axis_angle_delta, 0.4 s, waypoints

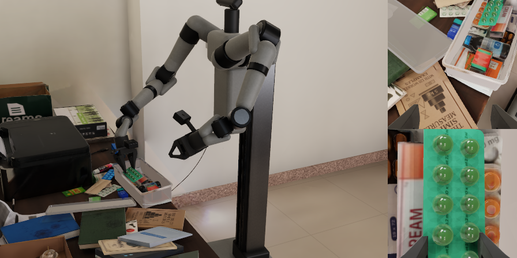R 485 70 56, -12 46 -88, 97 22 -1, 33. L 388 400 250, 46 -67 -58, -82 -57 0, 50. Base. Camera 788 1720 832, -31 -89 -34, -94 33 0

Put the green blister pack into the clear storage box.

right position: 0.0 0.1 -0.7; rotation: 0.32 -0.41 -0.85 0.1; gripper: 4.7
left position: 0.0 0.0 0.0; rotation: -0.53 0.23 -0.82 0.1; gripper: 5.0
base: 0.0 0.0 0.0
